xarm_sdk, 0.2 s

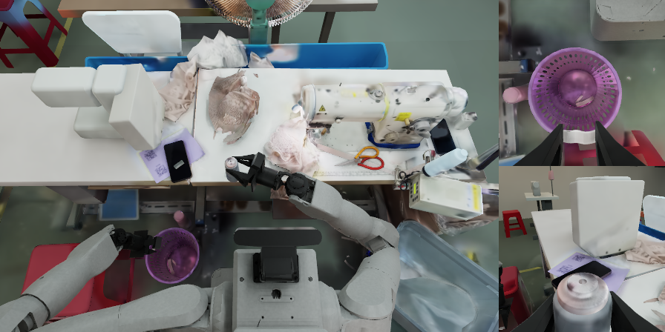R 420 112 163, 37 93 -3, 93 -37 0, 42. L 235 456 -239, -2 -40 -92, -100 3 1, 27. Camera 24 49 1002, 42 1 -91, 0 -100 -1
right.set_servo_cartesian([420.0, 112.1, 162.6, 179.2, -88.1, 69.1])
right.set_gripper_position(394)
left.set_servo_cartesian([235.3, 455.5, -239.3, 179.5, -23.3, -91.3])
left.set_gripper_position(251)

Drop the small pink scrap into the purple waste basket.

right.set_servo_cartesian([421.3, 110.1, 160.0, 184.4, -88.1, 63.6])
right.set_gripper_position(255)
left.set_servo_cartesian([238.2, 456.5, -237.3, 180.2, -23.4, -91.5])
left.set_gripper_position(182)
